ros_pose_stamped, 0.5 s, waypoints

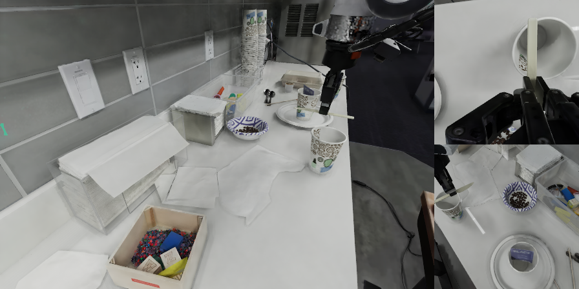R 448 -104 172, 2 -1 -100, 0 100 -1, 11. Camera 402 504 413, 45 -71 -54, -85 -53 -1
pose: {position: {x: 0.4482, y: -0.1043, z: 0.1724}, orientation: {x: -0.001, y: 1.000, z: -0.004, w: 0.008}}
gripper: {position: 0.0110}

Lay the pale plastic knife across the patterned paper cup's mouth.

pose: {position: {x: 0.4177, y: -0.0781, z: 0.1314}, orientation: {x: 0.001, y: 1.000, z: -0.002, w: -0.001}}
gripper: {position: 0.0004}
